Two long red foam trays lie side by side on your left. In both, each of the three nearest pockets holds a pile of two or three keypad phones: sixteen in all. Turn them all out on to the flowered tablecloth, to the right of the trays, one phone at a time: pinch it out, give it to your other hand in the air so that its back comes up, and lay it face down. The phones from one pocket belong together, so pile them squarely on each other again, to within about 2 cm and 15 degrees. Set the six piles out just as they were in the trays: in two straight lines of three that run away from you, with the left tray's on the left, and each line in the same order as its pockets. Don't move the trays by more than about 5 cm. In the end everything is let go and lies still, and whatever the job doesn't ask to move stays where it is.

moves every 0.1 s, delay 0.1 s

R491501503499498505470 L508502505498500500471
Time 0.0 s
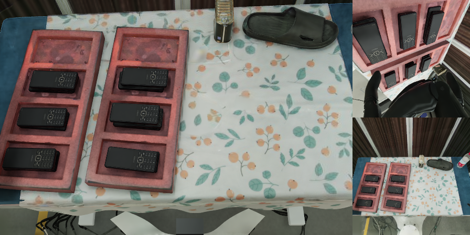C565 R606671331443567548508447584105e619603251 L392674332552574543503448585104e380605255

R482501505497497510470 L517503511496500500471
R468502509495494517490 L530504520493501500491
R459502512494492522500 L538506525491501500500
R452504514493492523500 L548507530491502499500
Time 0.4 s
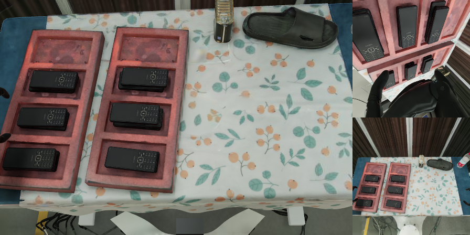C565 R594671334425554539513455588075e618603255 L402677339550579536504456590076e381604261

R447504515493492523500 L552509533491501499500
R443504516493491524500 L555511534491501498500
R443504516494491524500 L556511533491502498500
R443505516494492523500 L555512533490502499500
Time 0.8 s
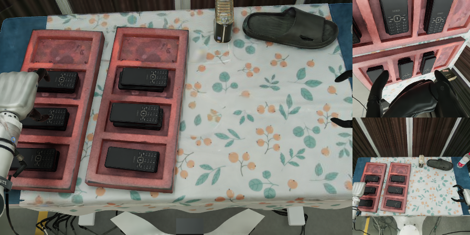C565 R572673340407527525516469594075e616607263 L422681353550583525506468595076e386606276

R443505515493492523500 L556512533490501499500
R442504515494491524500 L556513533491501499500
R443504515494492523500 L555515533491501499500
R442505514494492523500 L554518532491501499500
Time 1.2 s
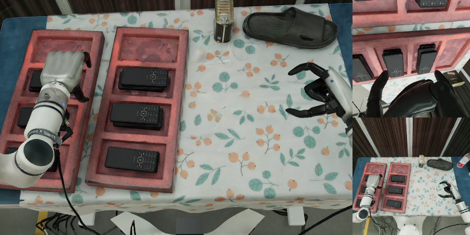C565 R549674346401494513514484598075e611616272 L443688366549586513506482598076e399609294

R442505514494491524500 L554519532491502499500
R446505512494491523500 L548522528490502499500
R450504511494491523500 L542523525490501500500
R462504507495493518500 L528522516493501500500
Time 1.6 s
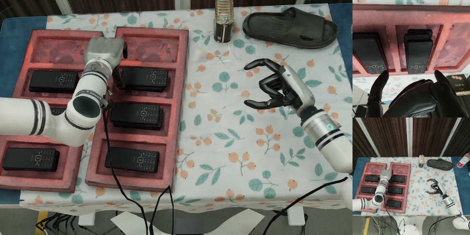C565 R528675352409459504505498600075e601628280 L460697379549587500508496600076e415611305

R471504503497495512500 L520521508495501499500
R485502502499498506500 L507514502497500500500
R494501500 L503504500
hold
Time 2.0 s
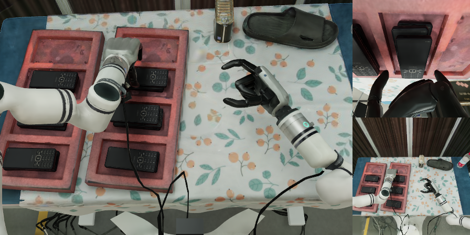C565 R520676352413450501501501600075e594634284 L465702381550586496508500600076e423614308

hold
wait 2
L501510501
L503519502
L504519500499501500491
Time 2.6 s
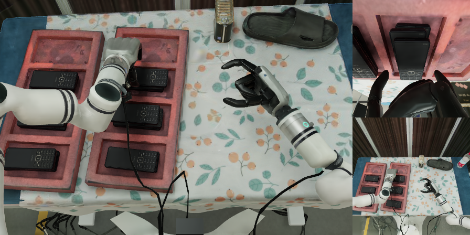C565 R520676352413450501501501600075e594634284 L466705381550587496508500600076e424615308

L501514499499501500491
L499509500500500500487
L500508498500500500491
L500505498500500500483
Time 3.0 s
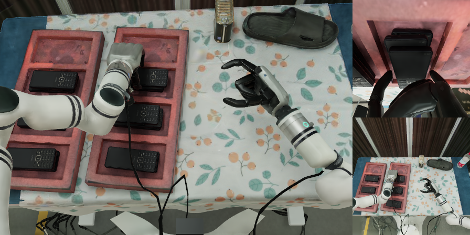C565 R520676352413450501501501600075e594634284 L466709381549587495509500600058e426619307

L499503499500500499486
L499502500500499499493
L499502500500499500493
L499497499499500500493
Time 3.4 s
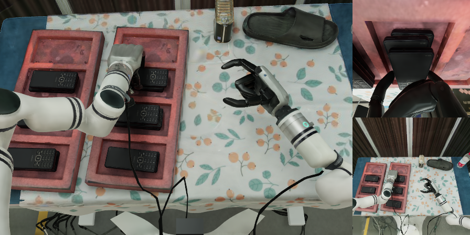C565 R520676352413450501501501600075e594634284 L466710381550587496509500600054e426619307

L499491499
L501483499500499492490
L502478498500499484490
L502475493499499475490
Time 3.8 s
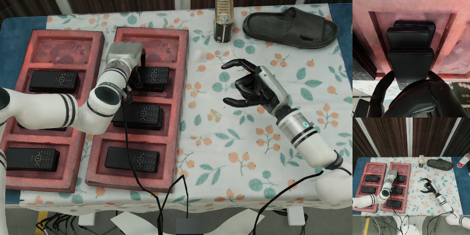C565 R520676352413450501501501600075e594634284 L467704380560580495509500600054e419618304

L506473489499498468490
L510476483498499467490
L512480480498499468490
L515483479499499469490
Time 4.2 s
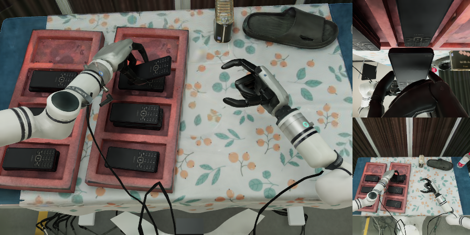C565 R520676352413450501501501600075e594634284 L472694375590544495506499600054e405625291

L518486477499499470490
R496500500 L519488477498499471490
R493501500 L519489478498498472490
R488502500500500501500 L521490478498498474490
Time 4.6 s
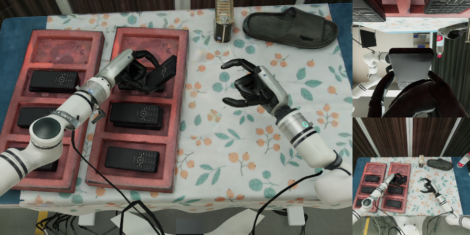C565 R519676352413450501501500600075e593635284 L480688365600504495505498600054e408644270

R484502500 L523490478498498474490
R481502500500500502500 L524490479498498475490
R480502500 L525491480498498476490
R479503499499499501500 L524492483497498476490
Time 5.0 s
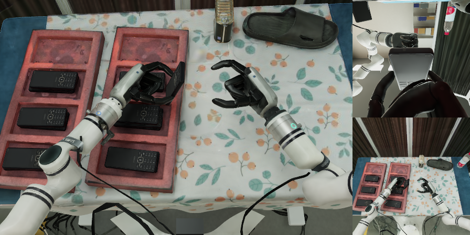C565 R512677352414448501501500600075e590638284 L490686357597475495504496600054e420655258

R479502500499499501500 L524493485497498476504
R480502500 L521494491497498480500
R482502500 L517496496497498485500
R486501500 L509498498499499493500
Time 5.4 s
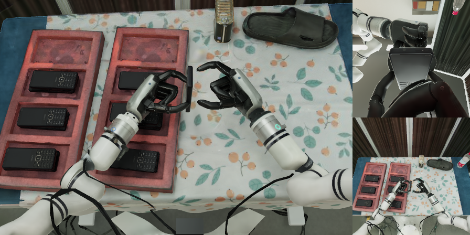C565 R505678352415448501501501600075e586640285 L498684353588452498501499600054e421655261

R490501500 L503498499
R495500500
R497500500
hold
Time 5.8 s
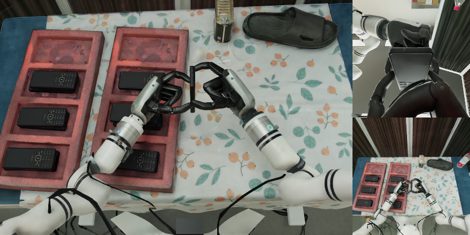C565 R502678352415447501501501600075e584641285 L499684353587451498501499600054e421655263

hold
hold
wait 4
R501501499500500500464
R502502498500500500464
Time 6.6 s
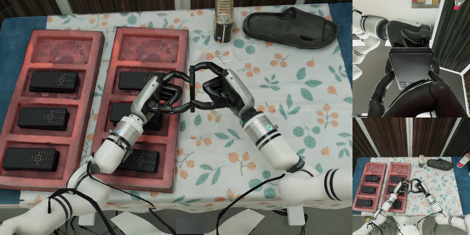C565 R502678352415448501501501600054e584641285 L499684353587450498501499600054e421655263

R502502498500500500490
R501501499500500500493
R501501499500500500493 L500500500500500499528
R502501499500500500493 L500500500500500499528
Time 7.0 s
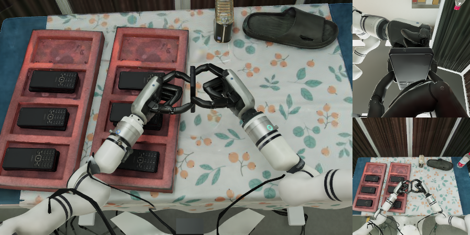C565 R502678352415447501501501600053e585640285 L499684352587450498502499600057e420654263

R515504502500500493490 L493500501500500506515e485494501
R527504506500501485490 L487502502500501513505e476490497
R547509517500501475490 L476504507500501521500
R557514523499500468490 L471508511501501529500
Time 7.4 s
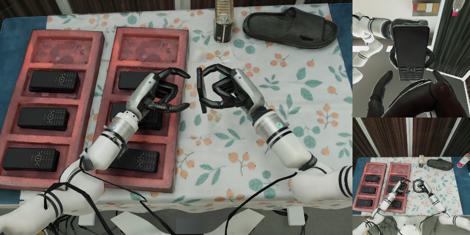C565 R512682354406466501500501600053e592633287 L495684354594467496503498600067e414652263

R561518529500501465490 L466509517501501530500
R556519528500500466490 L466513521501501530500
R553522528500500466490 L469515524501501531500
R552524530500500465490 L472514526501501530500
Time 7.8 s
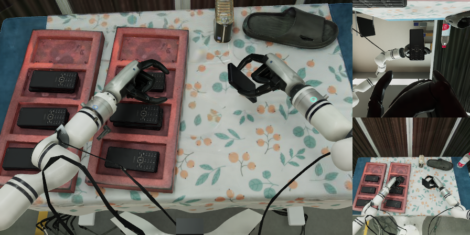C565 R536692365402518502502500600053e598616292 L481689362599511495506498600068e409649264

R550528530499500465490 L474517527502501530500
R547529530499500466490 L476519527502502531500
R540532527500500466490 L479522526501501530500e508490534
R533534524500500466490 L481523526501501530500e511488536
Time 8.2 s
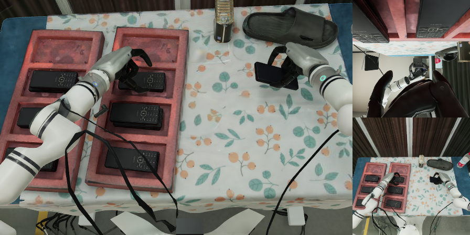C565 R558705377425566502502500600053e590611299 L471696373586551494507499600068e413647274

R520533517499499474490 L483526522502503533500
R513530513500499481490 L488526517502503532500
R507526507500500491490 L496523509501502524500
R500522503 L500519504501501518500e517494518
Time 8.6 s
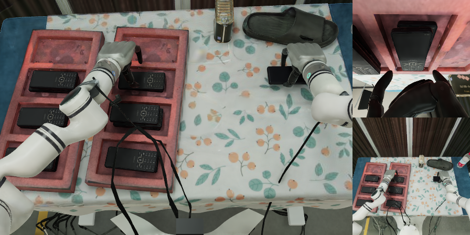C565 R565718382447585501502500600053e579616305 L465705381557582494511500599068e419644285

R501512501 L501511501500501509500e507493513
R501504500 L498503501501502505500
R500499502 L497501501
L499502500
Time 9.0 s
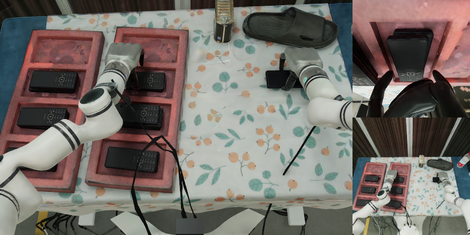C565 R565721383447585501502500600053e577620304 L465708381550586494511500599068e423643288

L500502499
hold
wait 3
R500500500500500500515 L497507498500497500495
R500500500500500500515 L494513497500494500495
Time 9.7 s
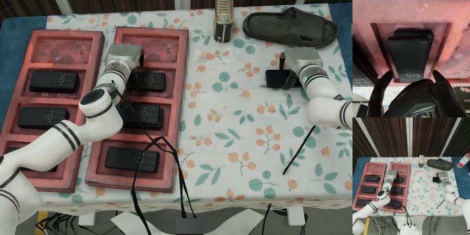C565 R565721383447585501502500600053e577620304 L465709381550586495510500600068e423644288

R500499500500500500521 L495513498499496501488e502498504
R500498500500500500516 L498509499499499501489e498492509
R499489499500500506509 L499502501500501502482
R498480499500500513505 L499500501500500501486
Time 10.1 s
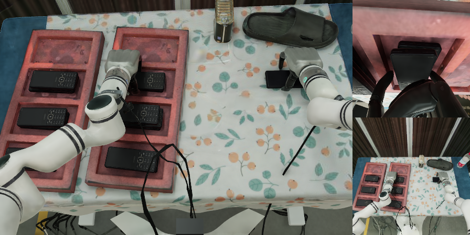C565 R564719382443582501502500600065e580619303 L464713380550586496506501600054e424643289

R496471494500500521500 L500500501500500500493
R491465489501500527500 L500500501500500500493e496492507
R487466485501500528500 L500494501500500500493e493488510
R484469483500501527500 L499489500
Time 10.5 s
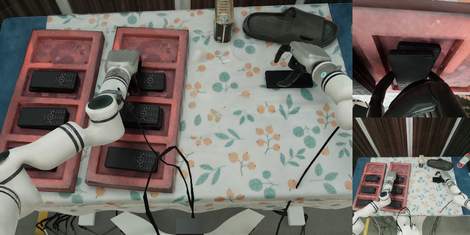C565 R558706378416555501502500600065e592616297 L464713380550586496506501600054e422642290

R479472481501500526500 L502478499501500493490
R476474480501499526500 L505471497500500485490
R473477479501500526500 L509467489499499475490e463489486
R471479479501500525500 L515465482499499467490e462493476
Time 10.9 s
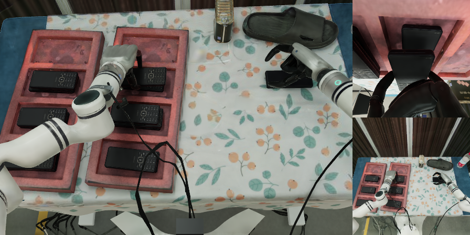C565 R548695371402518502502500600065e598618291 L467702378568573496505500600054e414639287

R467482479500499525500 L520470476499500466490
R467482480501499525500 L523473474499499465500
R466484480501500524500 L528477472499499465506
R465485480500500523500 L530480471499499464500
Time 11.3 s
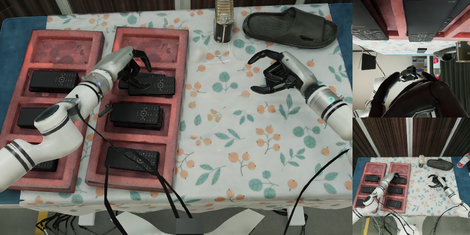C565 R535687363402481501501500600065e598624287 L477691367595531496504499600036e405641275

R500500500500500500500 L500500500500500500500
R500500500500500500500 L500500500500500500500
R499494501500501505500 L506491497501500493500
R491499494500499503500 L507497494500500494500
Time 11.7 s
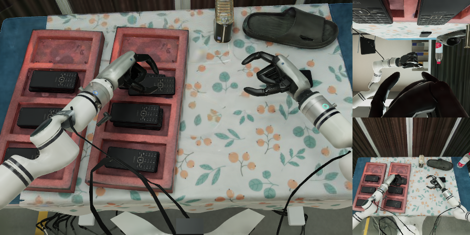C565 R531685361404473501501501600065e597628286 L481689364598518496505499600036e406645269

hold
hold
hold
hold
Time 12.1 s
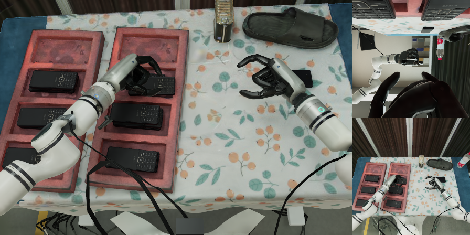C565 R531685360404473501501501600065e597629286 L480689364598518496504498600036e407646268

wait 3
L497503503500500506537
L494505506500500512537
L492507510501500521518
L490509513501500527505
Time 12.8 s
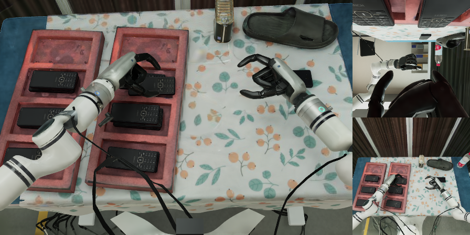C565 R531685360404473501501501600065e597629286 L478692366594534497503499600067e407643273

L490512515501500528500e507482539
L489515515501500528500e514482540
L489519514501500530500
L490521513501499529500
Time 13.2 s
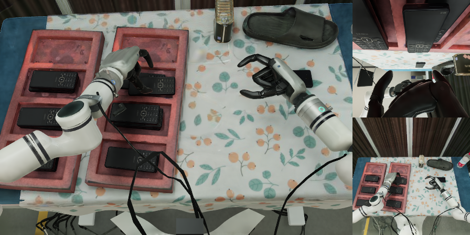C565 R531685360404473501501501600065e597629286 L472698373572570498503499600067e412638286

L496521509500500522500
L499521506500500516500e526496519
L500517503500500508500
L501512501501501503500
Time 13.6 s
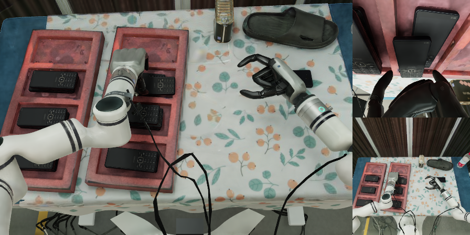C565 R531685360404473501501501600065e597629286 L471706375553585499502500600067e421637294

L500506501
L501503499e501497503
Le500496504
hold
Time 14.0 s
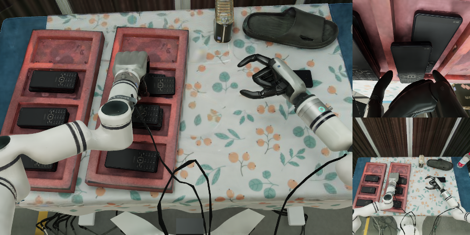C565 R531685360404473501501501600065e597629286 L471708375553585499503499600067e423637295

hold
hold
L500505501500500500495
L500512501499499501495
L502512499499500501488
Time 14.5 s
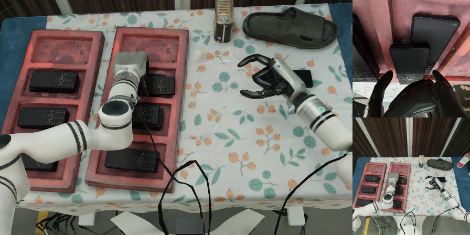C565 R531685360404473501501501600066e597629286 L470710376552585499501500600067e423637295

L505507498500501500489
L502504499500501500482e501495505
L501502500500500499487e500492507
L500501500500500500493
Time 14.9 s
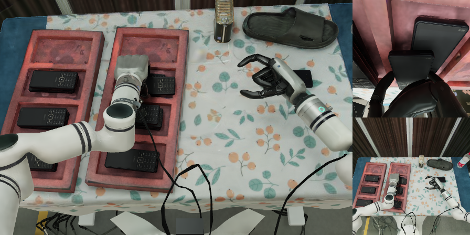C565 R531685360404473501501501600066e597629286 L471712376553585499502500600054e425637296

L500501500500500501493
L500496499500500501493
L500490499
L501482500
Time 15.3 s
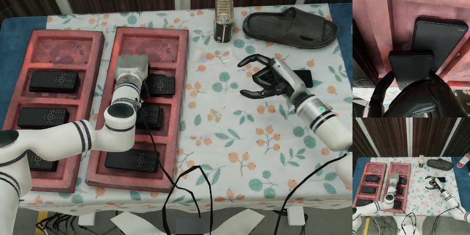C565 R531685360404473501501501600066e597629286 L471711375552585499502500600054e424635297

L501477500e491483510
L505470496500500492504e480482505
L507467492500501485500
L508469488500500475500
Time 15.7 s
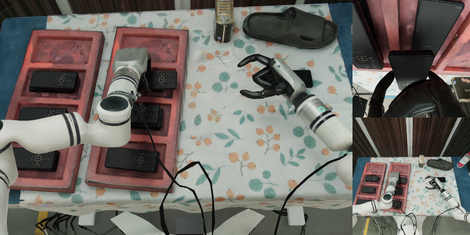C565 R531685360404473501501501600066e597629286 L473700373561579498502500600054e417631296

L511472485500499468500
L514477481500500466500
L517480479500500466500
R494497497500500503500 L520484477499500465500
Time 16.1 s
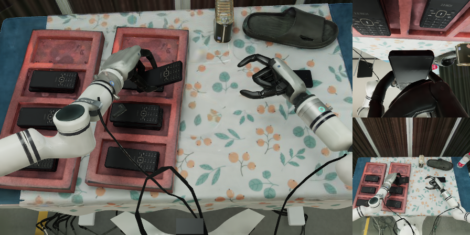C565 R531685360404473501501501600066e596629286 L479690366591541499501499600054e406636281

R488494494500500506500 L523486476499501465500e504535446
R477492489500500510500 L525490477499500465500
R470490486500500512500 L526492477499500465500
R462489485500499513500 L527493481499500464500
